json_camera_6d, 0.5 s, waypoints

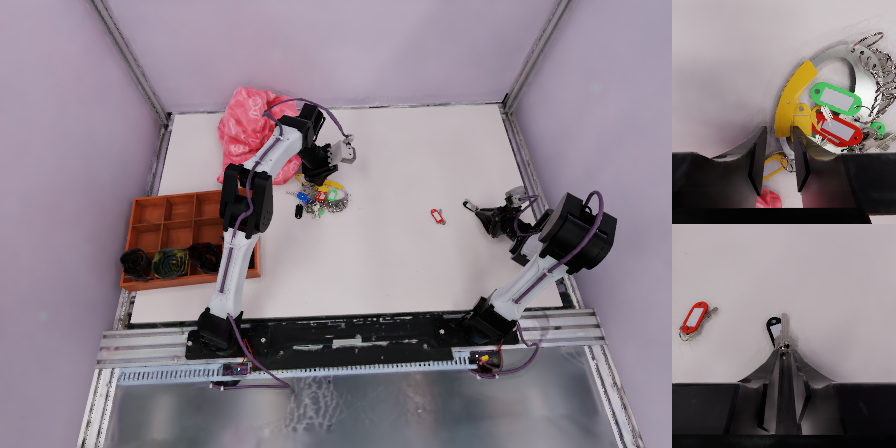R 418 -35 1067, -50 -64 58, 86 -45 25, 15. L -46 -137 1118, 45 36 81, 9 89 -45, 28. Camera 947, 0 -47 -89
{"right": {"position": [0.418, -0.035, 1.067], "rotation": [-0.104, -0.625, -0.773, 0.859, -0.448, 0.247], "gripper": 0.015}, "left": {"position": [-0.046, -0.137, 1.118], "rotation": [0.887, -0.277, -0.369, 0.092, 0.889, -0.448], "gripper": 0.028}}

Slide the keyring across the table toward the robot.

{"right": {"position": [0.420, -0.035, 1.068], "rotation": [-0.106, -0.626, -0.773, 0.861, -0.446, 0.243], "gripper": 0.015}, "left": {"position": [-0.043, -0.135, 1.119], "rotation": [0.888, -0.267, -0.374, 0.081, 0.892, -0.444], "gripper": 0.027}}
